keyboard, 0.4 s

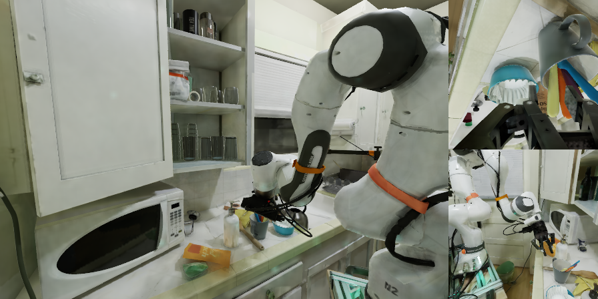R 192 359 752, 20 81 55, -82 -16 54, 37. Camera 516, 0 9 100, 100 1 0

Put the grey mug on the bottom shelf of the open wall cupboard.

> d1
